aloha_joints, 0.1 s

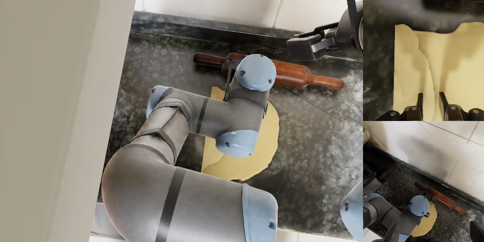R joints -73 -54 -111 -78 81 15, 378 -317 618, 48 -1 -88, -2 -100 0, 88. L joints -129 -145 -87 -39 95 -13, 465 -264 22, 3 8 -100, -43 -90 -9, 23. Camera 118 12 1336, 29 -12 -95, -39 -92 0
[-2.246, -2.536, -1.513, -0.689, 1.652, -0.233, 0.27, -1.271, -0.946, -1.934, -1.353, 1.417, 0.269, 1.00]

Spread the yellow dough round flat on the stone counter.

[-2.249, -2.536, -1.513, -0.684, 1.656, -0.235, 0.16, -1.271, -0.946, -1.934, -1.353, 1.417, 0.269, 1.00]
